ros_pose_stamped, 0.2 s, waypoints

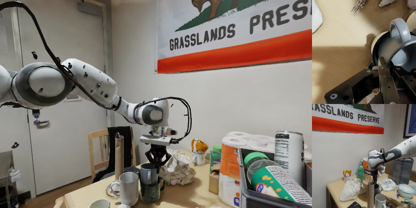R 707 74 142, -13 -9 -99, -53 85 -1, 5. Camera 267 -459 545, 62 77 -12, 78 -63 0
pose: {position: {x: 0.7065, y: 0.0744, z: 0.1423}, orientation: {x: 0.275, y: -0.958, z: 0.026, w: 0.077}}
gripper: {position: 0.0053}

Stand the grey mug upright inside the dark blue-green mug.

pose: {position: {x: 0.7110, y: 0.0757, z: 0.1258}, orientation: {x: 0.273, y: -0.959, z: 0.029, w: 0.067}}
gripper: {position: 0.0004}
